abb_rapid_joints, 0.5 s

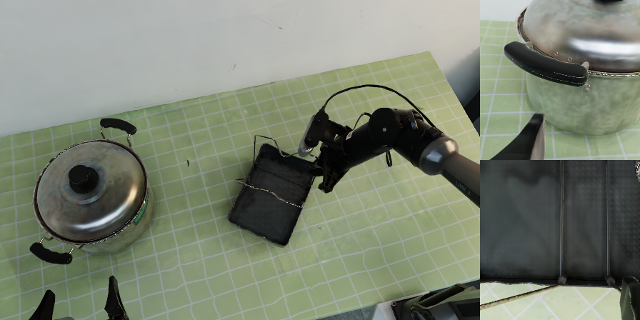R joints 10 89 -56 25 49 -57, 311 -178 127, 20 35 -92, 78 -62 -7, 3. L joints -3 -1 1 0 20 -3, 177 288 157, 94 -5 -33, -4 -100 5, 100. Camera 22 52 831, 44 -11 -89, -24 -97 0
T_ROB_R: MoveAbsJ [10.0,88.6,-56.5,25.2,48.8,-56.6], vmax, fine, tool0;
T_ROB_R: g_MoveTo 2.7;
T_ROB_L: MoveAbsJ [-2.6,-0.5,1.1,-0.4,20.4,-3.2], vmax, fine, tool0;
T_ROB_L: g_MoveTo 100.4;

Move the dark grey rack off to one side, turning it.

T_ROB_R: MoveAbsJ [22.8,89.4,-55.5,26.9,53.2,-68.7], vmax, fine, tool0;
T_ROB_R: g_MoveTo 0.0;
